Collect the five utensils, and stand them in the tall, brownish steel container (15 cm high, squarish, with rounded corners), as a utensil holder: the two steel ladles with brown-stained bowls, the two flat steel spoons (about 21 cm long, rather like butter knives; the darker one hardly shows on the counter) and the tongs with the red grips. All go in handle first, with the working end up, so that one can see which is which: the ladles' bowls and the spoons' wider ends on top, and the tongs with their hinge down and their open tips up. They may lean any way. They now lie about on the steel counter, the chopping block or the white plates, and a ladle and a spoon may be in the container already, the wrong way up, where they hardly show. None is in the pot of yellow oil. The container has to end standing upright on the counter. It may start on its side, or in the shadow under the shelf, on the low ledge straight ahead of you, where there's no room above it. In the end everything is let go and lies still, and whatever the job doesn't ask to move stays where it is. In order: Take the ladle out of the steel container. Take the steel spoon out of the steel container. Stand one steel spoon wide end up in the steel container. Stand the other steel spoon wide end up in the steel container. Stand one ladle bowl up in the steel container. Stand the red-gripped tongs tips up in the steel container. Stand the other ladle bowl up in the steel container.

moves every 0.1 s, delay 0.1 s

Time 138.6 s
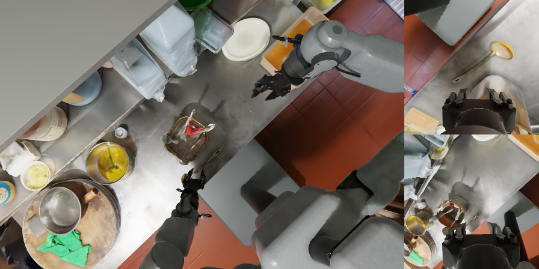C586 R547721294471593479595528489054e654653281 L494806228520582554402517511046e471658176

L493518492503518504500e487519495
L494517492503518504500e484519488
L492515496504517503500
L494515496503518503500
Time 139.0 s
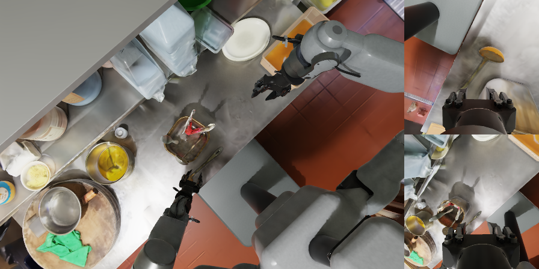C586 R547721294471593479595528489054e654653281 L493813225531580551408511538046e466665174

L492516494502518504500e489518493
L495510497501511502500e487513481
L495507500502508501500
L498508499503512501500
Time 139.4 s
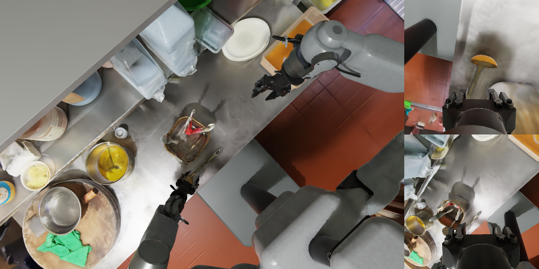C586 R547721294471593479595528489054e654653281 L490818223537580547417506556046e463671172

L496509498502511501500e491514488
L496506499501506501500e490511479
L497503502502504501500
L500504500501506501500
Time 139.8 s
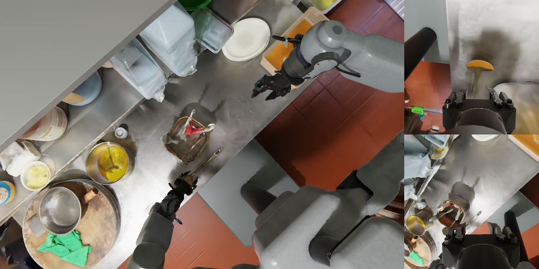C586 R547721294471593479595528489054e654653281 L489820222541580544424503565046e460675168

L499505499501506501500e494509488
L499504500501506500500e493510484
L498503501501505500500
L498504501501506501500
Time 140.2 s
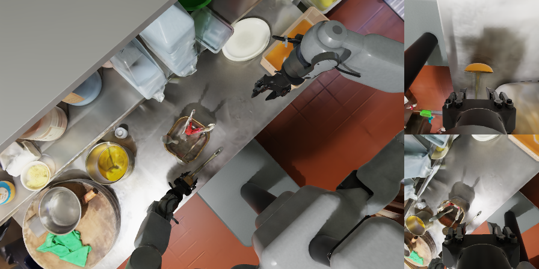C586 R547721294471593479595528489054e654653281 L488822221544580541430502571046e458677164

L500503500501504501500e496508489
Le496506487
L501499502
L502499501
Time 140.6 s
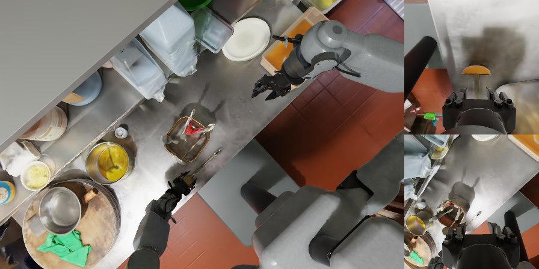C586 R547721294471593479595528489054e654653281 L488823221544580540432501574046e458679162

hold
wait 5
L501502501500500500494
L502504501500500500494
L501505502500500500495
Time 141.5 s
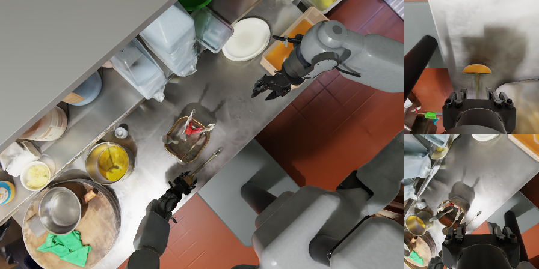C586 R547721294471593479595528489054e654653281 L489824221545580540432501574042e457680162

L500504503e497508493
L500504504e496508491
L501504503
L501504503
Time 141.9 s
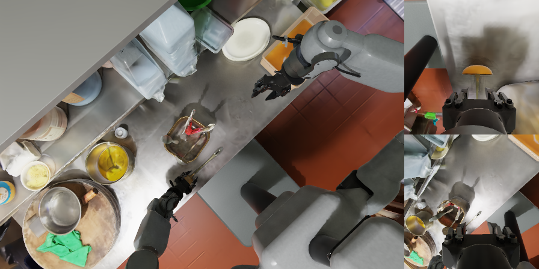C586 R547721294471593479595528489054e654653281 L490825222545580540433502574041e456682161

L500504502
L501504503
L501504503e498506496
L500504503e498507495
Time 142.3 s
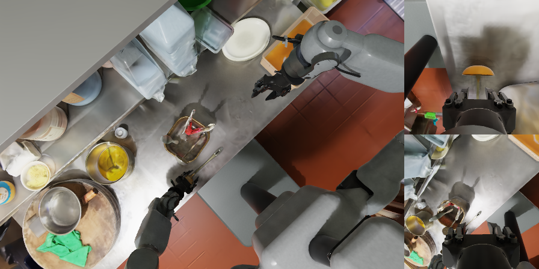C586 R547721294471593479595528489054e654653281 L491827223545580539433501574041e456684161

L499504502
L500505501
L500505502
L499505503
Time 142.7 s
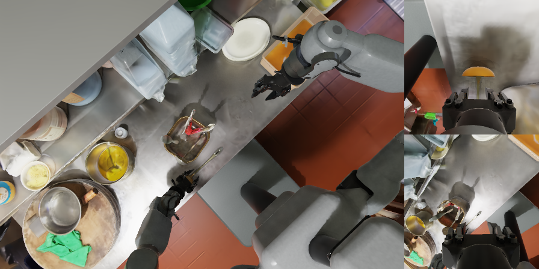C586 R547721294471593479595528489054e654653281 L491829223545580540432502574041e456686160

L499505503
L499504502
L500503502
L499504502e498506497
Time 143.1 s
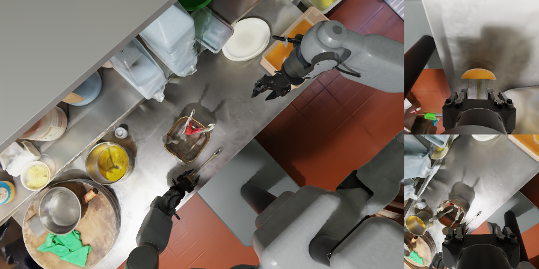C586 R547721294471593479595528489054e654653281 L491830223545580540432502574041e455688161

L499505502e498507496
L499504501
L500500500
L500500500
